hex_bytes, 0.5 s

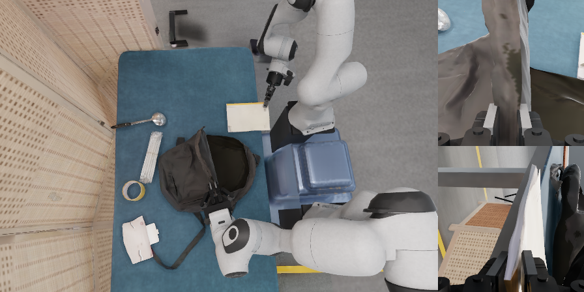R 230 1186 528, -33 25 -91, -9 -97 -24, 8. L -24 985 100, -22 52 83, 96 -5 28, 11. Camera 1195, 0 97 25, 100 0 0

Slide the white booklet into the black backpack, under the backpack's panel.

798C0C7448077F57F1FF4800800800800800800FFF
